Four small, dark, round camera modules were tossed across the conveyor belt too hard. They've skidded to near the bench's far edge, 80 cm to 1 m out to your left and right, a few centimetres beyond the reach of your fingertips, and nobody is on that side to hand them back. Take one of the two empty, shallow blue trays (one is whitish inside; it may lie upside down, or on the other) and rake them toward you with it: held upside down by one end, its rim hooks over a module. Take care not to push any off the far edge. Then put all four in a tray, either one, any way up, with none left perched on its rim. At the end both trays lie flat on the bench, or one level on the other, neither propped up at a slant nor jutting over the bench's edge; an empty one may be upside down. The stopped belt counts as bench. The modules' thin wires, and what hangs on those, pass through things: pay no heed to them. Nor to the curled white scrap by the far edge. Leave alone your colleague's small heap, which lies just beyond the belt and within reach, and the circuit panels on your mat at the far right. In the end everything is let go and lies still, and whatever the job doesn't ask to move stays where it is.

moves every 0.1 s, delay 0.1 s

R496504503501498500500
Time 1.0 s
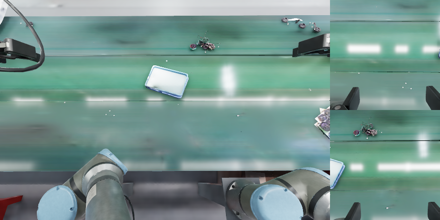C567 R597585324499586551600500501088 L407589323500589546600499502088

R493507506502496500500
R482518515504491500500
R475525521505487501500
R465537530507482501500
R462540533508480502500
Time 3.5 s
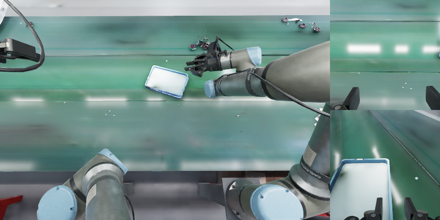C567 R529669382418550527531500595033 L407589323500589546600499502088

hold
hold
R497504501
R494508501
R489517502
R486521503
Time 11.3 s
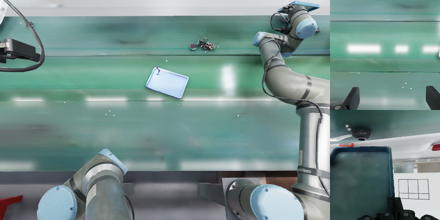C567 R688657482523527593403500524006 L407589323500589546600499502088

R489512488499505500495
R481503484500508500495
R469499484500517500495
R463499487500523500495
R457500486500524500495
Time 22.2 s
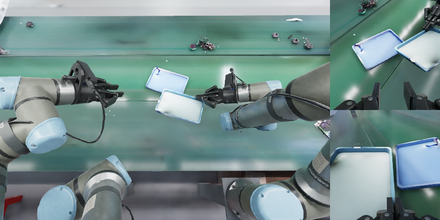C567 R534675333412547509516512598006 L465644327567565536548499412032

R470520480515481498495 L546552502504524492500
R478523485510486498495 L546553502503524492500
R491523494504494499495 L544551501502523492500
R495521497502497500495 L542550502502523492500
R500515500 L534541502502519493500
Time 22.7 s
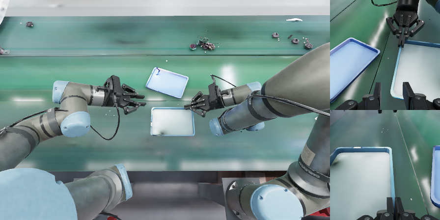C567 R527683329412548500500500600006 L483666328582555513516499401032

R500510500 L528535502501515494500
R500503501500500500519 L518522501500510497500
R500502501500500500519 L513515501500507498500
R500501501500500499519 L505505500500503499500
R500500500500500500507 L503503500
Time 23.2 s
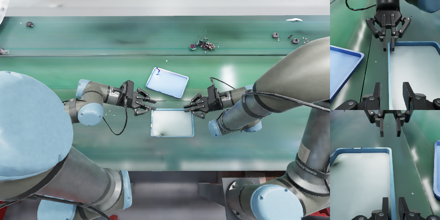C567 R527686329412548500500500600025 L492676328586550499500500400032

hold
hold
hold
hold
R500495500 L504505500
R500490500 L509509500
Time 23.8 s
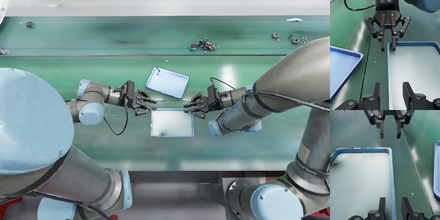C567 R526685328412548500500500600024 L492677329587550500500500400032

R504479503500502499500 L512516500
R507472506 L511519500500501500500
R520472517500507498506 L507519500
R530476526501510498506 L503517500
R546484538500516496513 L500512501
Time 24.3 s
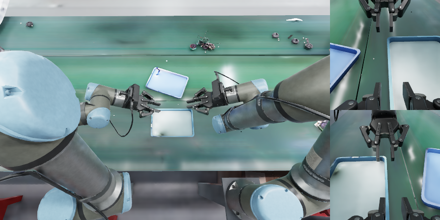C567 R535675335414550508510500600031 L496685329587550499499500400032

R553488544500518495508 L500510500
R560493549499520495515 L500505499500500500486
R560493549499520495508 L500503499500500500486
R560493549498521495515 L500501499500500500470
R560492549498521495507 L500501500500500500482
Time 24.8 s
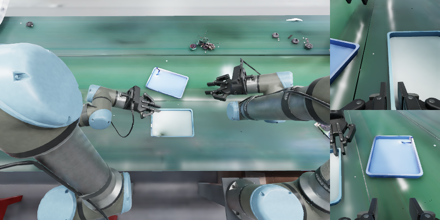C567 R559672355423557531537500593046 L496686329587550499499500400017

R560492549498521495514 L500500500500500500484
R560492548498520495507 L500500500500500500495
R560494548497520495515 L500500500500500500495
R561495548497520496508 L500500500500500500495
R561499549496520496515
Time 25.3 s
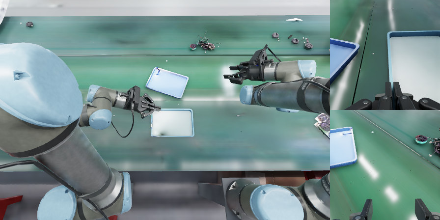C567 R589668379444564552568500574068 L496687329587550499499500400006

R560500548496520496507
R560502548496520497508
R561503547496521497500
R561506547495521497500
R560506547495521497500
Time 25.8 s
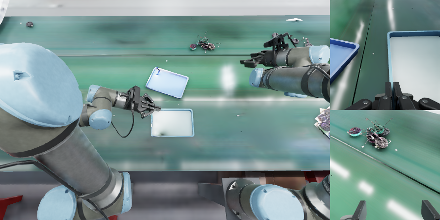C567 R617670401467571562588500548075 L496687329587550499499500400006

R560508548495520498500
R560510547495520498500
R560512547495520499500
R560512547495520499500
R560511547495520499500
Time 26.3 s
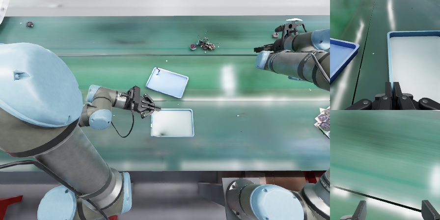C567 R642674421487576564598500520075 L496687329587550499499500400006

R560511546495520499500
R560512546495520500500
R560512546494520500500
R554511542495518500500
R548510537495516500500
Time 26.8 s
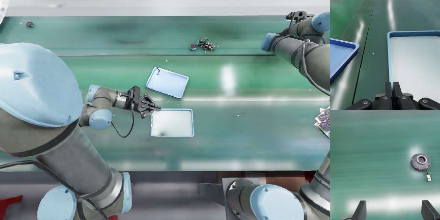C567 R669678442507581558599500489075 L496687329587550499499500400006

R533508525497511501500
R522506517498508501500
R509503506499503500500
R504501503
hold
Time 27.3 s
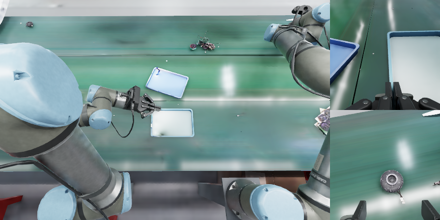C567 R679681449513583554597500478075 L496687329587550499499500400006

hold
hold
R502500510499500501500 L499493500
R504501519497500501500 L499486500
R506505528495500501494 L492476506497496500495
R506510529494500501494 L486471511494492499495
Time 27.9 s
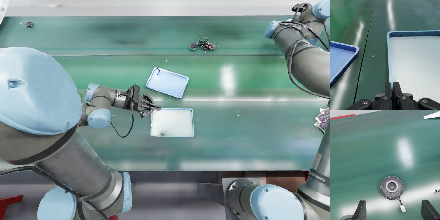C567 R681681455512585551597500478075 L495682329587550499500499400006

R504516522496500501491 L471471521489485498495
R502520513 L462474527485480497495
R500518505 L450478535480474496495
R500512505 L446480538478472495495
R499506503500500500489 L442482540478470494495
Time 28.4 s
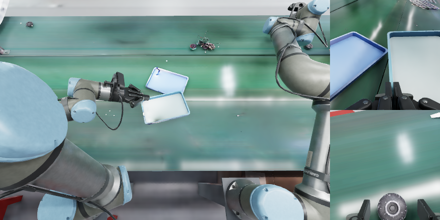C567 R682687461511587548597500478066 L477671341587548515531473409006

R499503502500500500489 L442482541478470492495
R498502500500500500460 L441482541478470491495
R499502500500500500460 L441482541478470489495
R499502500500500500460 L441484540478470488495
R499499501500500500460 L441485541479470487495
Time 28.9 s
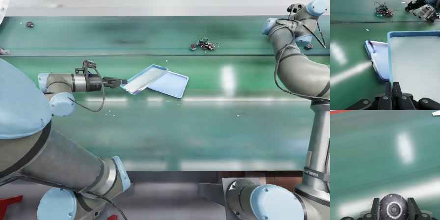C567 R682688461511587549597500477041 L448663362579545542561436452006

R499500500500500500460 L440485541480471485495
R499500500500500500460 L440486541481471484495
L440486540482471483495
L440487541482471483495
L440488540483471481495
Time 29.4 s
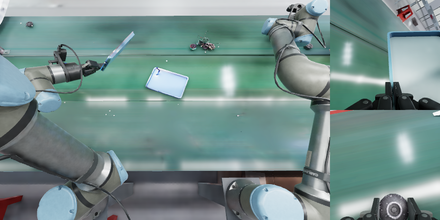C567 R682688461511587548597500477041 L421656381566542563552414503006

L441489540484471480495
L441490539486472479495
L442490539487473479495
L441492539488473478495
L442493539489472478495
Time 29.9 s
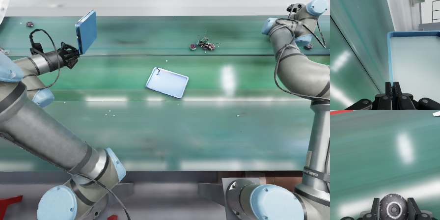C567 R682688461511587549597500477041 L394651399547538580511408537006

L441494539490472477495
L440494540491472476495
L439494540493473475495
L438495540494472474495
L438496540496472474495
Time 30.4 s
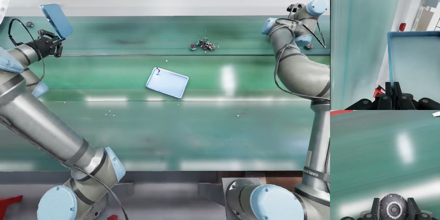C567 R682688461511587549597500477041 L366649417523535591458419542006

L438497540497472473495
L440498540499473474495
L440499540500474473495
L440499541502474473495
L439499541503474473495
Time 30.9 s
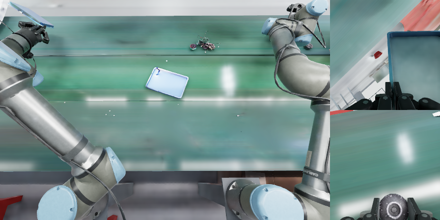C567 R682688461511587549597500477041 L340648434499532595419444518006

L439499540504473474495
L440501539505474474495
L442501538507475475495
L445502537508476476495
L454502531508480480495
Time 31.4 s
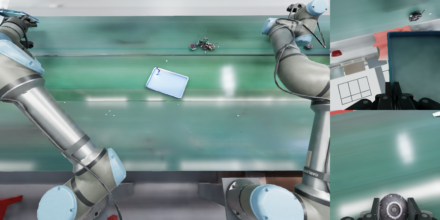C567 R682688461511587549597500477041 L313647452472529592404482477006

L462502526507484484495
L474502517505489490495
L483502512503493493495
L493502505501497497495
L498501502
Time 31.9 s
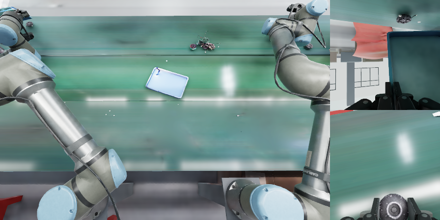C567 R682688461511587549597500477041 L301647460461528588408500460006

hold
hold
hold
hold
R500493500 L503505505500503500495
R500486500 L506511509500506500495
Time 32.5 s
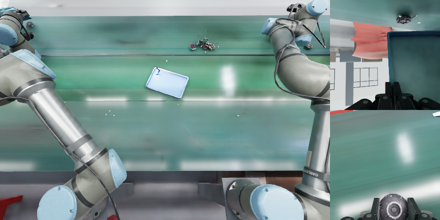C567 R682687461511587548597500477041 L302648461463528589408500462006

R494475496 L502515520500507500495
R488468494 L495516526500506500495
R471469485 L488513531500503500495
R459474479500501500490 L486511531
R445481470 L489512521
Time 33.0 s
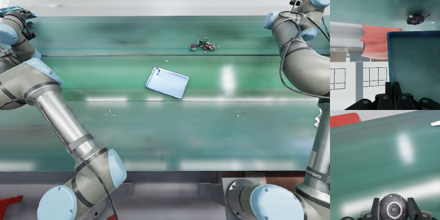C567 R673676457512587548597500477041 L299653471469528591405500468006

R440482468500502500490 L494518511
R435487465500502500490 L502518499
R434488466 L505513495500498500495
R434490465500502500490 L513507485500496499495
R435491465 L519499480501494500495
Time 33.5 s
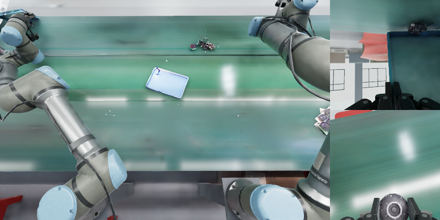C567 R643669441513587548597500475041 L299660472467528590406500466006

R435493465500503500490 L526496472500492500495
R434495465 L529498468500491500495
R433498465500502500490 L531497463500492500495
R434499465500502500490 L530497461501494500495
R434501465 L529497458500496500495
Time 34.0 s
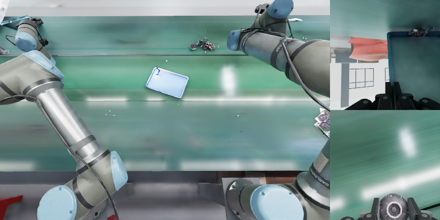C567 R613668425515587547596500471041 L312660457456528586411500455006

R434501465500502500490 L528498456500497500495
R434501465 L528497455500497500495
R434501465500502500490 L527498456
R433501465 L520496469
R433501465500502500490 L512496481
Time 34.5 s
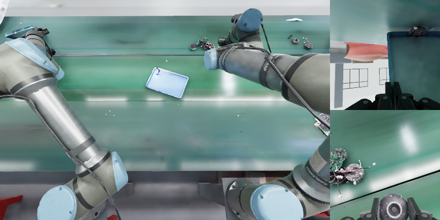C567 R579668407516587547595500468041 L325660437453528584413500451006

R433501465500502500490 L500488498
R434502465 L495480507
R434502465500502500490 L492477511
R434502464 L495480508
R437504466500502500490 L498488504
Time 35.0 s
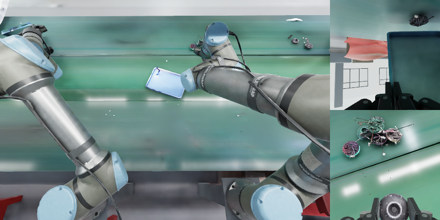C567 R549669391517587547594500466041 L324653439453528584413500451006

R440507467 L499493502
R445512470 L500498500
R448516472 L500498500
R456517477
R462517479
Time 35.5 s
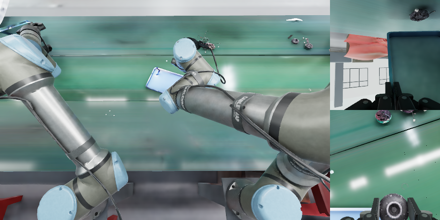C567 R525674378517587547594500465041 L324652439453528584413500451006

R475512486
R483509490
R494505496
R497503498
R501502500
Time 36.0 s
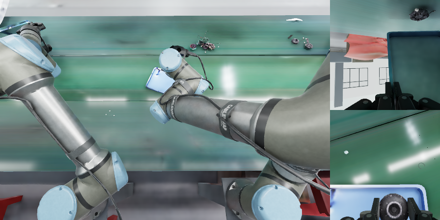C567 R519676375517587547594500465041 L324652439453528584413500451006

R501502500
R501502500
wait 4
R500504500 L501500498498501503495
R499508500 L501499496497502506495
R499515500 L503499489492507513495
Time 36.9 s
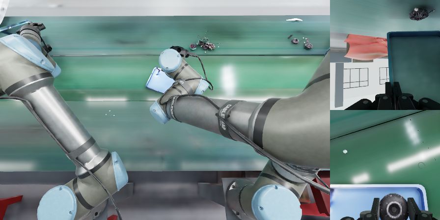C567 R519678375518587547594500465041 L324651439453528584412496452006

R498519500 L505499483488511519495
R499518500 L507498476484516526495
R499514500 L508497474483518529495
R499508499 L507497473483520532495
R499505499 L508499473483520532495
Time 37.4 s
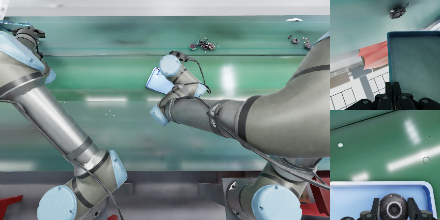C567 R519685375518587547594500465041 L328650428464532588416448484006

R499502499500501500519 L508501473484520533495
R499501500500501500519 L509503473485520532495
R499500500500500500519 L508505473486520533495
R498499500500500500513 L508507473486520533495
R499494500 L508510473487521533495
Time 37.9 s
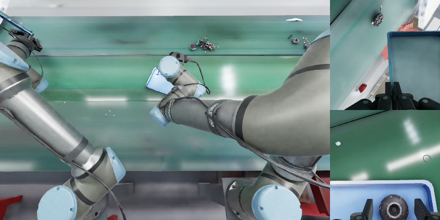C567 R519685375518587546593499465059 L331652417473536590450416519006

R499490500 L508511473488521532495
R505479503 L508514473490522533495
R511472505 L508515473490522533495
R529472510 L508517473491522533495
R542477514501499500500 L508517473492522533495
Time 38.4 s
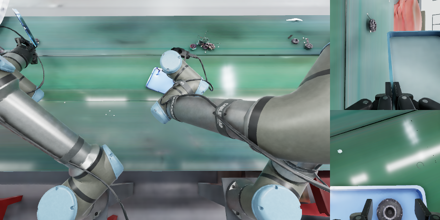C567 R525676377518587546593499464059 L336658403486541590515411542006

R560486520501499500505 L508518473493523533495
R568490523501500500505 L508518473493523533495
R574493525501500500507 L508518473494523533495
R574492525 L508518473495524533494
R573492524 L508518473496524533494
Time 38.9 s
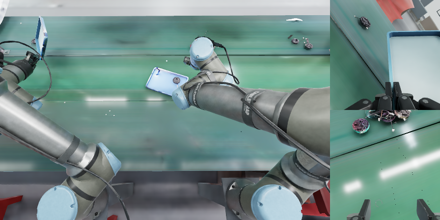C567 R556672388518586548594499465066 L339666391497545589572438533006

R573493524 L509518474497524533494
R573493525501500500500 L509518473498525533494
R573494525 L508518473498525533494
R573495525502500500507 L507519475499523530494
R573496525501500500507 L507521478500521527494
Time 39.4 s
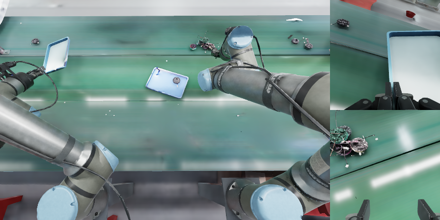C567 R586669398518586548594500465067 L343674380507549587598480504006

R574498525501500500509 L505524484500516519494
R573499525 L504527488500511513494
R574501525 L502526494500505505494
R573501525501499499500 L501523497
R573504524 L500516499
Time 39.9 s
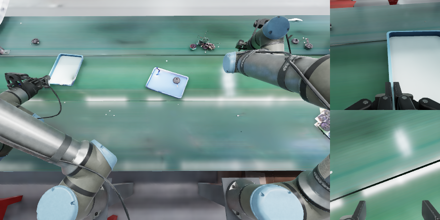C567 R620669409519585549594500465076 L345684376511550586599499487006

R573506524 L500511500
R574508525 L500505500500500500518
R574509524501500500500 L500504500500500500518
R574509524 L500502500500500500518
R573510524 L500502500500500500506
